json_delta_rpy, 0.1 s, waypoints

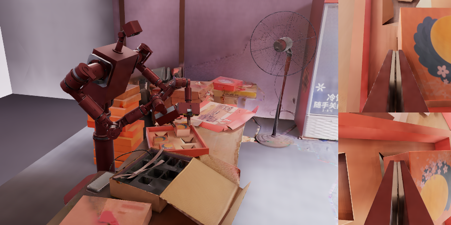R 382 48 95, 21 58 -79, 82 33 46, 0. L 469 97 91, 19 -50 -84, -87 -49 10, 0. Camera 977 -1679 846, -32 88 -34, 94 34 0

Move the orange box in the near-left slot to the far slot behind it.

{"right": {"position": {"x": -5.3, "y": 8.7, "z": -4.0}, "rotation": {"roll": -7.7, "pitch": -4.3, "yaw": -0.1}}, "left": {"position": {"x": -6.5, "y": 6.2, "z": -4.0}, "rotation": {"roll": -7.1, "pitch": -4.5, "yaw": -0.2}}}
